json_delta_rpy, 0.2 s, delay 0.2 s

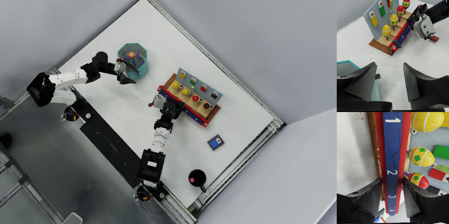R 405 -115 79, 66 30 -68, 70 9 71, 40. L 328 150 184, 58 -79 -19, -81 -59 0, 57. Camera 116 -321 1487, 15 16 -98, 72 -70 0

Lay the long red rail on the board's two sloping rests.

{"right": {"position": {"x": 0.8, "y": -0.3, "z": -0.5}, "grip": 0.00}, "left": {"grip": 0.65}}
